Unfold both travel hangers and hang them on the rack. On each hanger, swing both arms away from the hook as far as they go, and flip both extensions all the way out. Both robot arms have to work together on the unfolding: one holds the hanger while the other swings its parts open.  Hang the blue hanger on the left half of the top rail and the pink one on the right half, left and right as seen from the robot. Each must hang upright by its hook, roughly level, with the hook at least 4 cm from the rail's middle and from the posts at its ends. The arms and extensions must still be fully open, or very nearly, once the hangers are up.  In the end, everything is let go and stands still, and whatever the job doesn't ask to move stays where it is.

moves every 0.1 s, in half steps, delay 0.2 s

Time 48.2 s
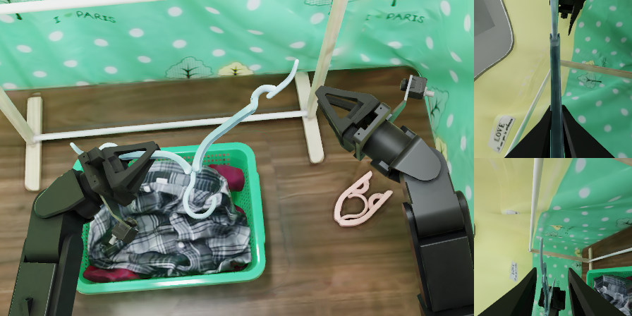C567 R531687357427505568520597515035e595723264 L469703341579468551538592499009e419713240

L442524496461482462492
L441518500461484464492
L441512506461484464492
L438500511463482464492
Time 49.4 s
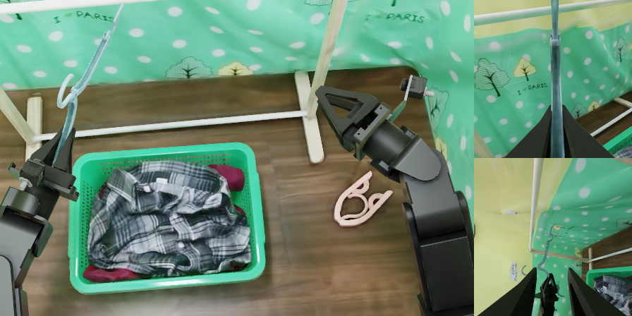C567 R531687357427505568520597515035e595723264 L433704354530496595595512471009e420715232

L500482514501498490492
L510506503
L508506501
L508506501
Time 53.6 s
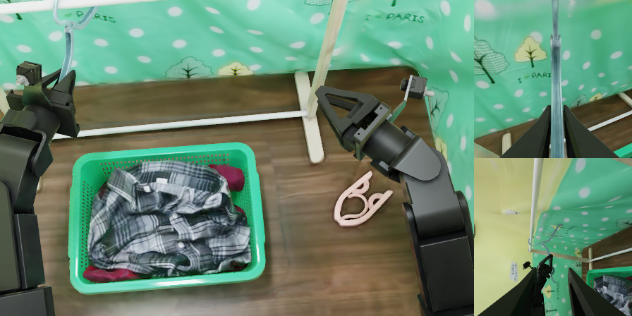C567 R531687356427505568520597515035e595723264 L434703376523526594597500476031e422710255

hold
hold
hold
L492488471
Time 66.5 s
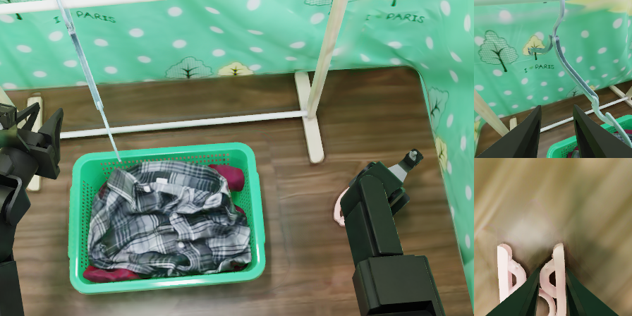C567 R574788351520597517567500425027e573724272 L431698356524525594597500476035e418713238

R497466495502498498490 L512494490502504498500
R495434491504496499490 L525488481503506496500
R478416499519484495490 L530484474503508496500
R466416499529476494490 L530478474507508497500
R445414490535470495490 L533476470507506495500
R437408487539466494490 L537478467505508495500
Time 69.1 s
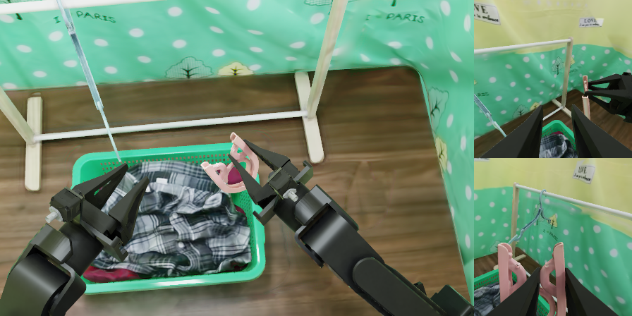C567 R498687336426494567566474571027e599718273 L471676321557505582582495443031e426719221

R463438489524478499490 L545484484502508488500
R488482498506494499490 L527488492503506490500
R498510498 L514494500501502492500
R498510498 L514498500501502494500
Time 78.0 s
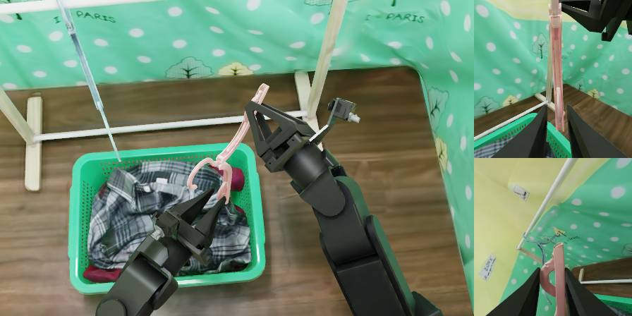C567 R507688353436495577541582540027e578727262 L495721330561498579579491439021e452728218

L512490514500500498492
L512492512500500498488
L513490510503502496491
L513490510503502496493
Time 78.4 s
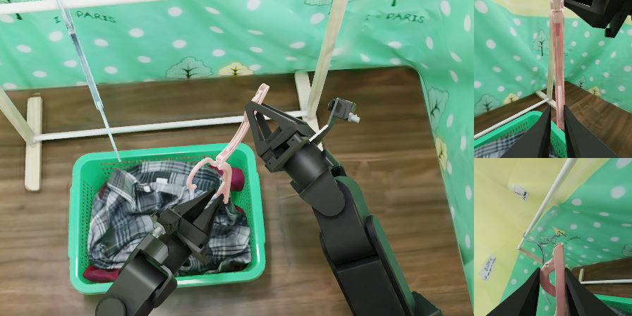C567 R507688353436495577541582540027e578727262 L494721331561500580579492440009e452728218

L513492510
L513492508
L509494505
L508494503
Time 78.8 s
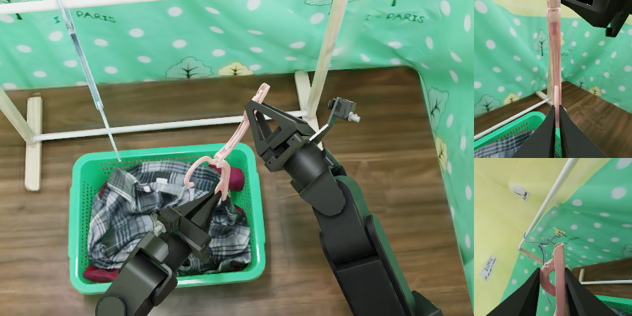C567 R507688353436494577541582540027e578727262 L495721332561500579579492439004e452728219

L506496503
L506496501
L506496501
L506496501
L506496501
L506496501
L504496501
L504496501
L504496501
L504498501
hold
R502510500489500508490 L490496486505500493497
R504522503477502517490 L480496473512498490497
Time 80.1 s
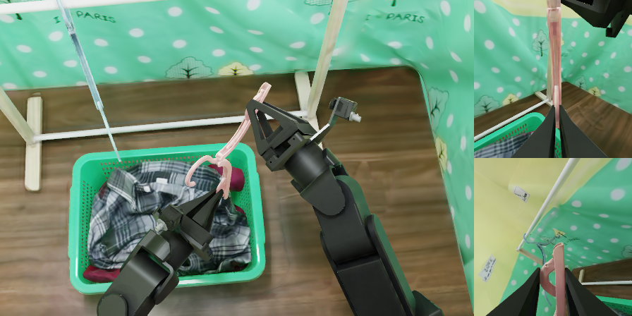C567 R507688353437494577541582540027e578727262 L495721332561499579579492439004e452728219

R500530500473502522490 L467500461512496490497
R493542495468500524490 L460504456511498494497
R493546493466500523490e479506477 L454502457511498495497
R489544492468500524490e483506479 L454500457512498498497
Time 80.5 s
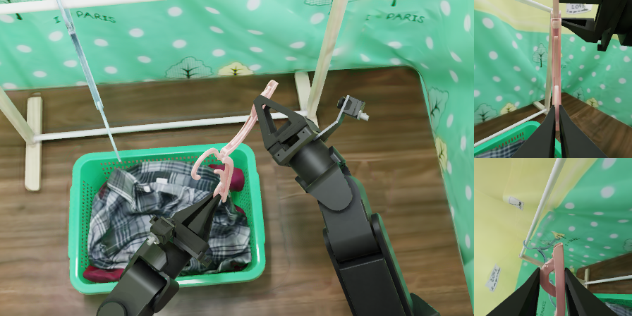C567 R510690355440497580531591527027e575728260 L493718328559484579578489439004e452728215

R486544488471498522490 L451498459512498498497
R488548488467500521490 L451496459510498497497
R488546486466500523490 L451494459510498499497
R486544486468500524490e485504480 L453490461512496498497
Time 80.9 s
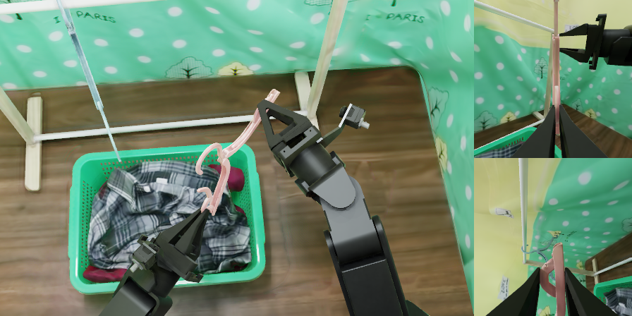C567 R511696355441504581516598507027e571728257 L488716321556471577578488439004e451727209

R488532488480498515490e500502488 L464496473506498503517
R486520488494496501490 L478508485499500508517
R491516493 L480510487497500510513
R500510498 L479514489497500510500
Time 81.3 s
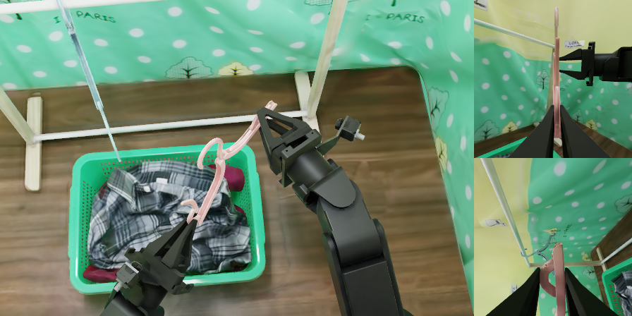C567 R509700353440508579506600495027e568729254 L485712318553463576579489439018e450726206

R502508500 L479512489497500510500
R502506500 L479514489497500510500
R500506500 L481510489497500508500
R500506500 L485488490484502514500
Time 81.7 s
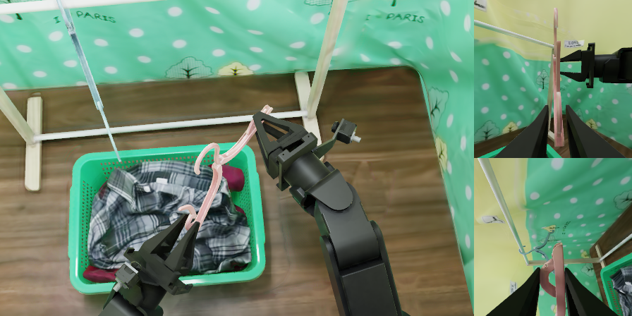C567 R509700353440508579506600494027e568729254 L484713317555464576579490439019e448726205

L485464490473502522500
Re521498511 L480434487478502527505
Re526496516 L482428485478504527505
L486432486476504527506
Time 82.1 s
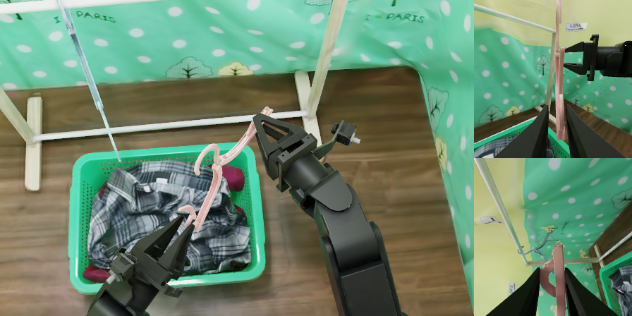C567 R509701353441508581504600493027e569729254 L482709316559486579578488439020e443724204

R505496505 L486428488478504527500
R503494505 L495444495493504517500
R501494504e516498512 L500460502509504507500
R502494502e516498512 L499492504
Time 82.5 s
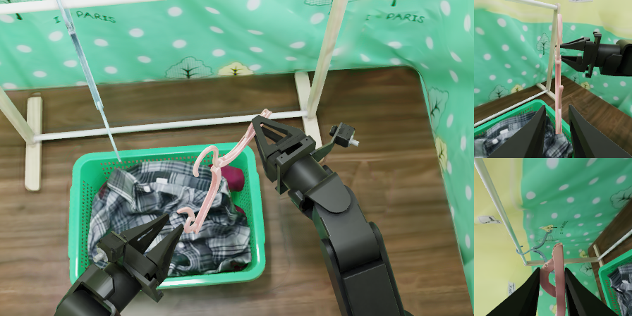C567 R508702352440509579506600493027e571729254 L479699313562509578579490439025e435721204

L495500505
L495500505
R496498499 L495500505
L497500506
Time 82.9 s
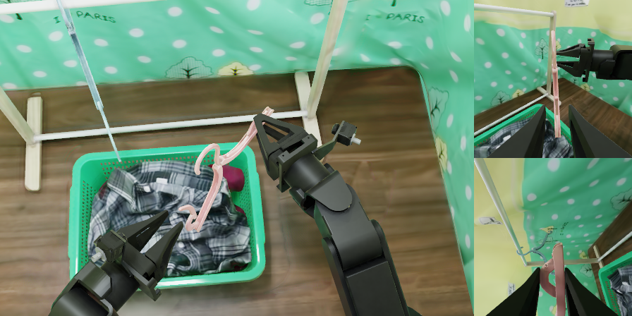C567 R509702353440509580506600493027e572729255 L480698313562508578578490439025e434721206

L497502504
L498504502
L498504502
hold
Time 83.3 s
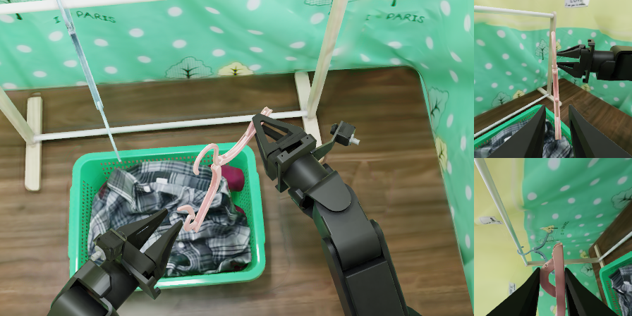C567 R508701353440509580506600493027e572729256 L480698314562508578578491439025e434721206

hold
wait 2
L512504512502500498500
L525508526503498496500
L538508532503500492500
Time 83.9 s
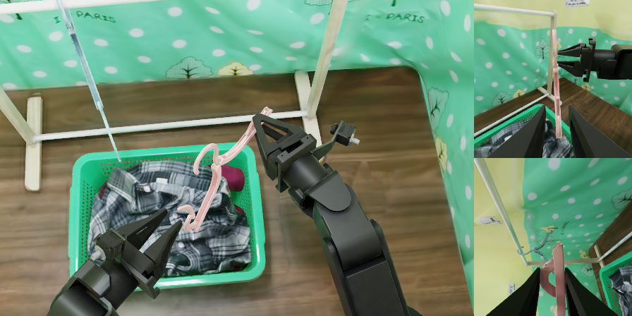C567 R509701353440509580506600493027e573729256 L479698314561509579579493439025e434721207

L548504533504500488500
L540500520502500486495
L527496508502502488495
L516496500501500492495
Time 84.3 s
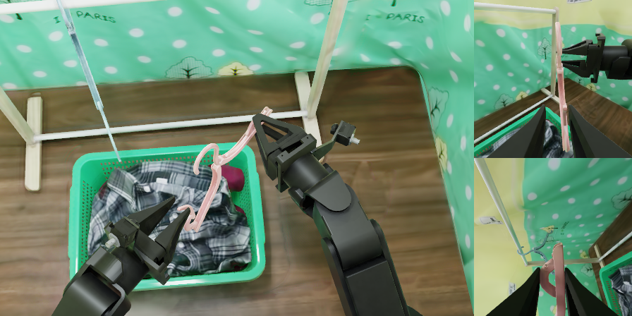C567 R509701353440509580506600493027e573729256 L483700320561507579579494439024e436723211

L516494500499500492495
L516494500499500492495
L516492500501500492495
L514494500501500494495
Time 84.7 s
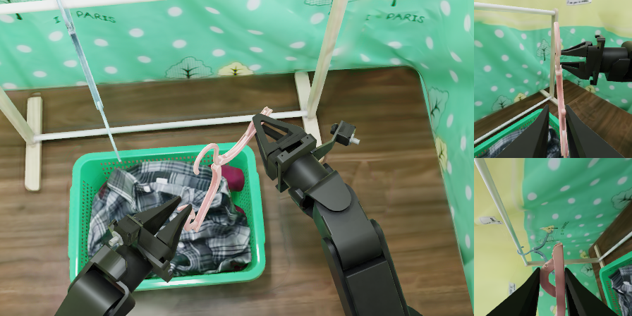C567 R509701353440509580506600493027e573729256 L483701320561507579579494439016e437723212

L510496499501500496495
L506498499500502498495
L504498499500500500495
L502498498500500500495
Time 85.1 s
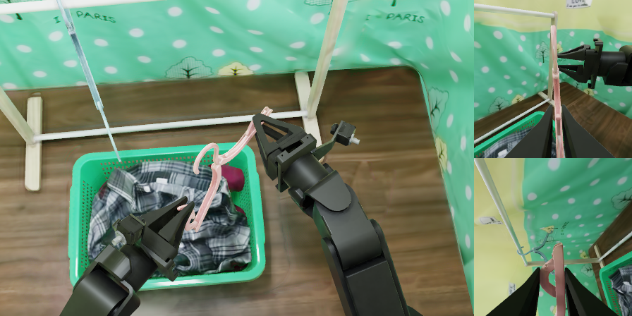C567 R509701353440509580506600493027e573729256 L485700320561505579579492439006e439724212

L502498498
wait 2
L483506477500500500508
L466512453
L455528437
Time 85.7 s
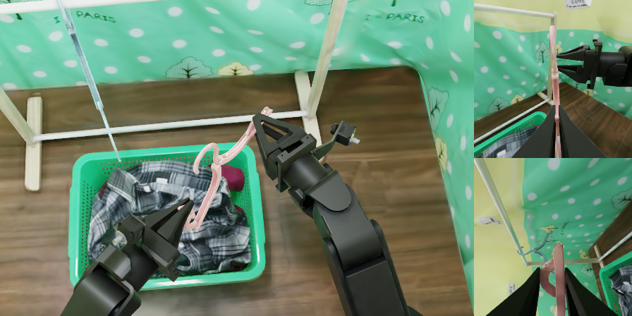C567 R509701353440509580506600493027e573729256 L485700320562504579579491439003e439723209

L451544434497502508500
L450562442495502509500
R502496500 L455574449492500511500
R502496500 L459594460488500510508
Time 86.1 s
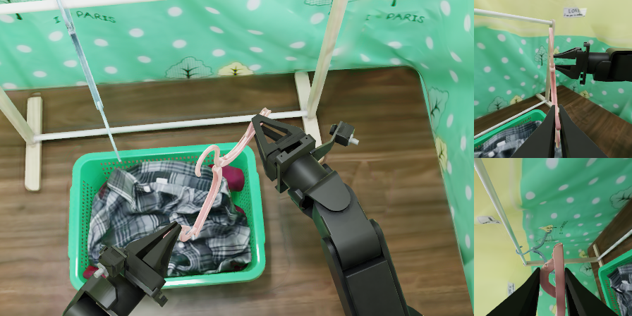C567 R508702353440510579506600492027e573729256 L479701309562497579578491438004e438721199

L463600462487500508500
L469604473486500510500
L475604480489500508500
L487602494489500506500
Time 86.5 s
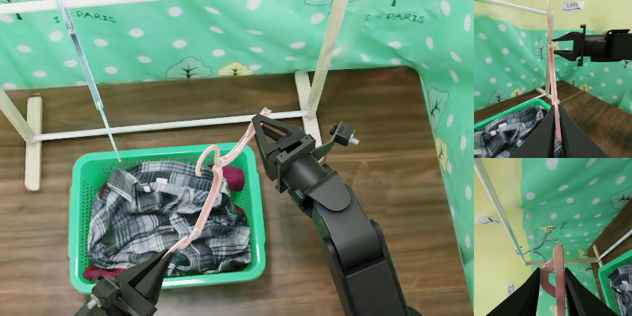C567 R508702353440510580506600492027e573729256 L477715303562498579578491439005e438718191

L496604499487500504500
L508592511492500501500
L519584523492500501500
L527572536494498499500
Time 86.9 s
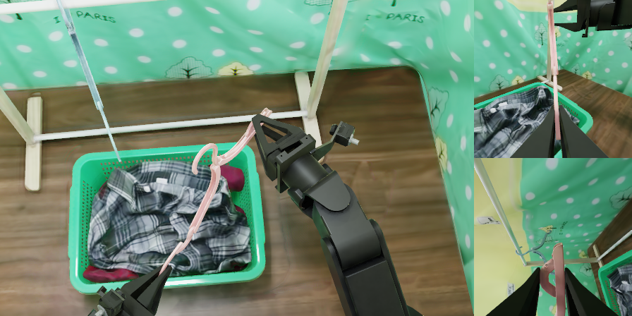C567 R508702353440510579506600492027e573729256 L476731303562502579579493438005e439719192

L532564541
L520542527
L505520511
L496510501
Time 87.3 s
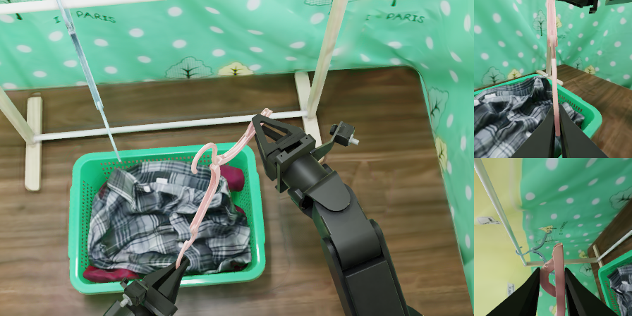C567 R509702353441510580507600492027e573729256 L482741310561503579579492439004e443722197

L496510501
L496510501
L496510501
L496510501
L498508502
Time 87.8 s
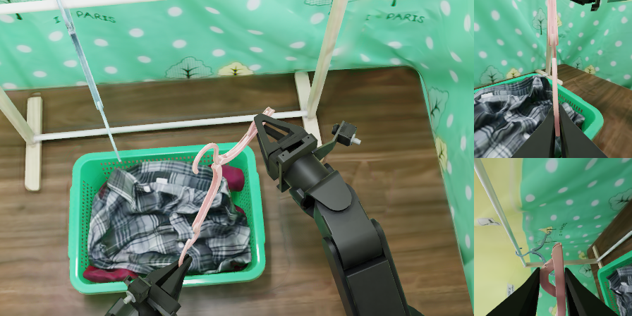C567 R509702353441510580507599492027e573729256 L482741310561503579579492439004e444723199

L498506500
L498504500
L498504500
hold
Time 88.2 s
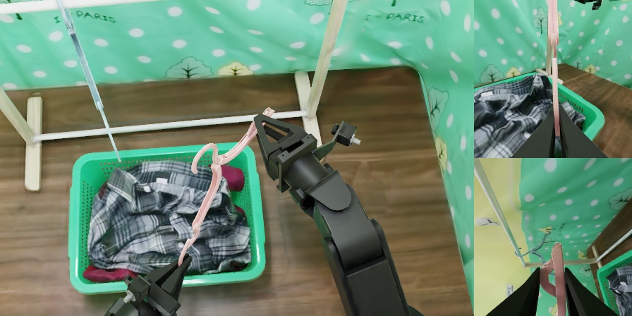C567 R509703353441510580507599492027e573729256 L482742310561503579579491439004e444723199

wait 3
L498502498500500502529
L498500498500500502529
L498492500500500500518
L498490500
L500490500
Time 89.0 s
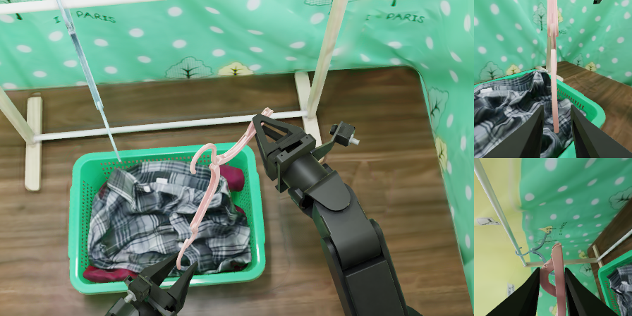C567 R509703353441510580506599492027e573729256 L482744310561506579579491440031e443723199

L500492500
L500492500
L481478479504500499505
L464466458504500499505
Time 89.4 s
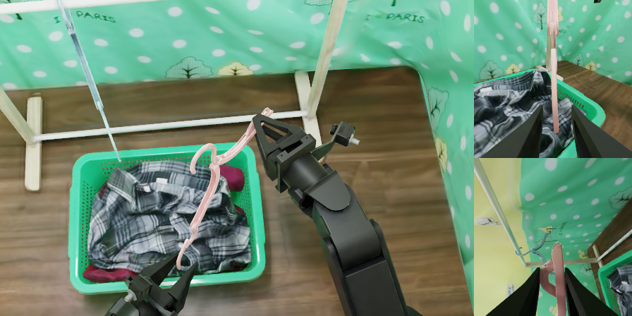C567 R509703353441510580506599492027e573729256 L482743310561505579579491439031e443722198

L479448481502500500500
L493432519504500503500
L517408551512500500500
L527402563512498498500
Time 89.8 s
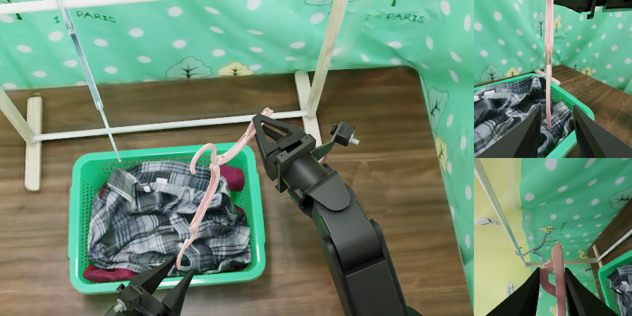C567 R509703353441510580506599492027e573729256 L481734307562503579578488439035e443721196

L541414565511500495500
L559422567509502491500
L542450544507500493500
L522472517507500495500
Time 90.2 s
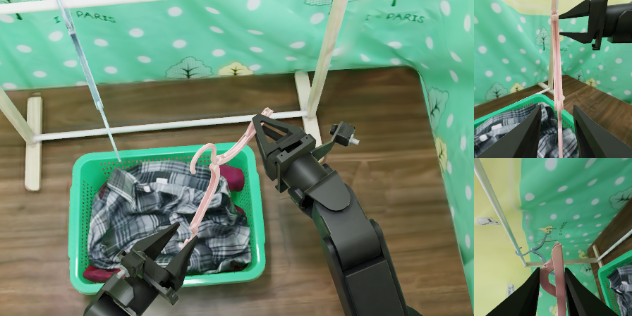C567 R509703353441510580506599492027e573729256 L485720319561500579579491439035e444724204

L508496501
L508500501
L508502501
L508502501
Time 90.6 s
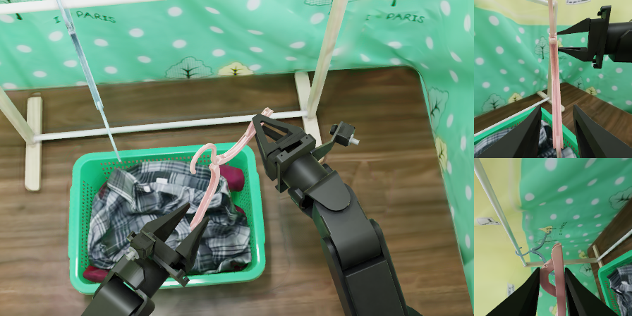C567 R509703353441510580506599492027e573729256 L487716322561497579579493439035e446726209

L508500501
L506502501
hold
hold
hold
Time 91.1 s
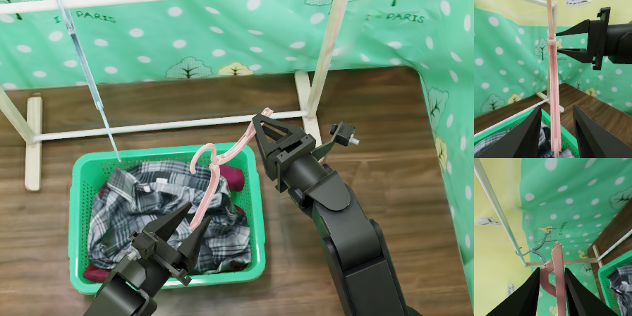C567 R509703353441510580506599492027e573729256 L488716322561496579579492439035e447726209

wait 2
L506500511498500502495
L512498518498500502495
L515494522
L505494519
L504498517498500500500
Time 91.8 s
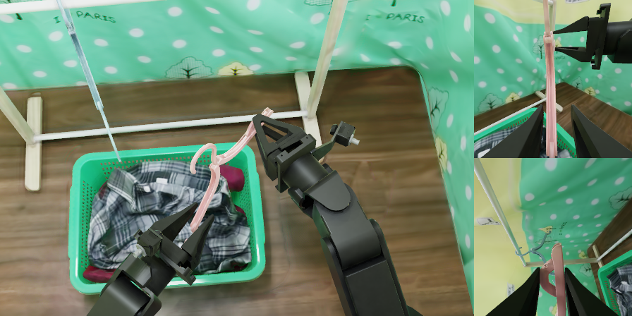C567 R509703353441510580506599492027e573729256 L490716323561497579579492439030e448727210

L504500517
L507494519
L507494519500500502500
L507496519
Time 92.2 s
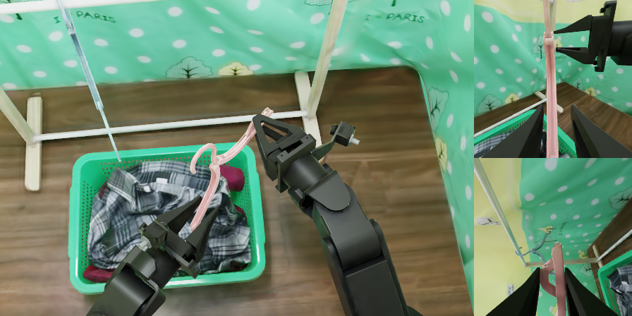C567 R509703353441510580506599492027e573729256 L491716325561498579579491439030e449727213

L504494517
L501498510500500500470
L497500506500500500470
L497500506500500500484
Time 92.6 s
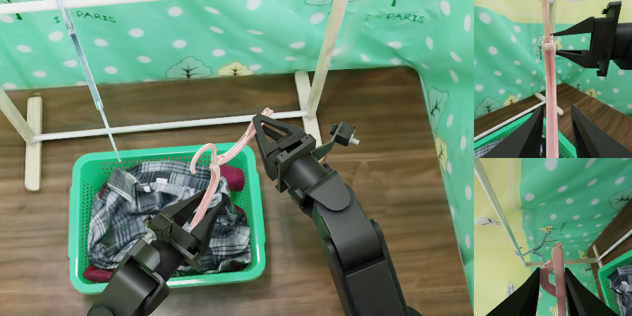C567 R509703353441510580506599492027e573729256 L492715327561499579579491439016e450728215

L499500504500500500491
L499500504500500500491
L499500504500500500491
hold
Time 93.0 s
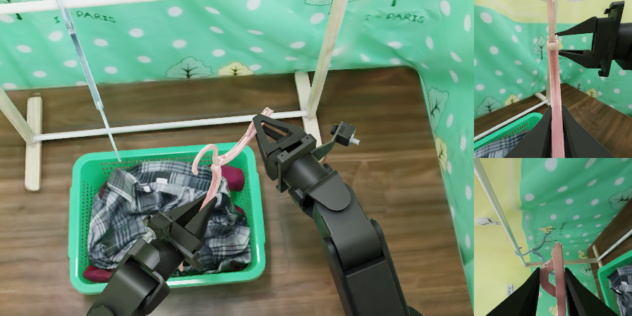C567 R509702353441510580506599492027e573729256 L492715328561499579579491439010e450728215

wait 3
R500500498498498500514
R500500498498498500509
R498498500500500500508
L500494498
L500494498
L500496498
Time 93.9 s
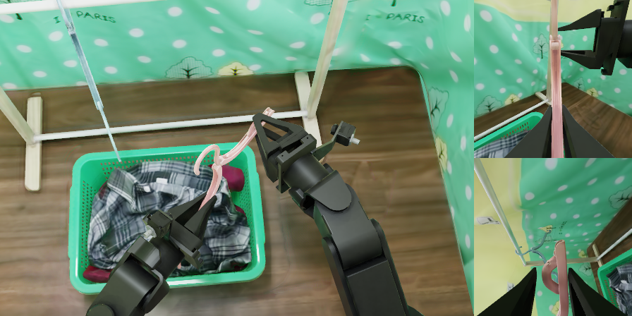C567 R509702353440510579507599492035e573729255 L492716328561500579579491439010e450728216

R514500484
R527498466
R537492451504502501500 L496496497512498514491
R540496447505502497500 L494494497525494526491
R531494456507504495500e540500461 L491486493535494535491
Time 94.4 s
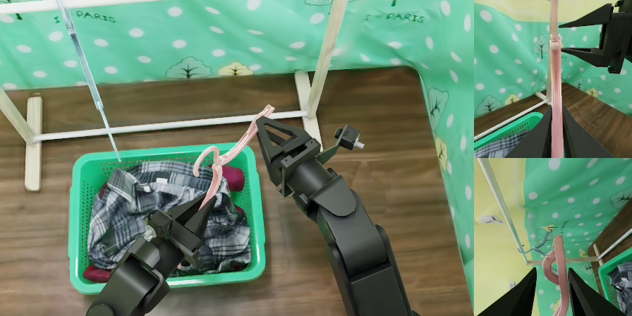C567 R511701348440509580506600493035e575729253 L492717329560500580580497440010e450728216

R523486467511504494500 L490486488540492544491
R510492469511502494500 L486486484542492546491
R508494475509504493500 L483490479540494548491
R508500475507504493500 L479492479539494552491
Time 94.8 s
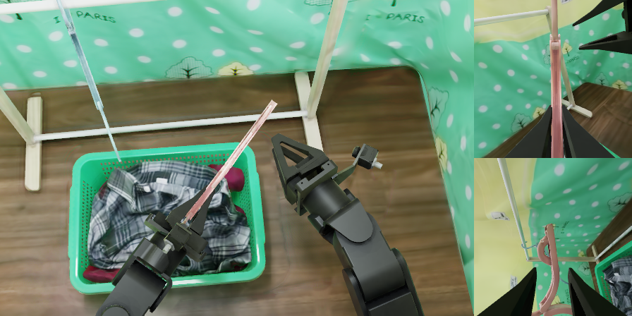C567 R516698342443505582509600500035e581729246 L492712330554491584580536452010e449727215

R509496477509504491500 L475492478539494554491
R509498477509504491500 L481490475539494550491
R507496477509504493500 L481488477539494552491
R507498477509504493500 L481490475537494552491
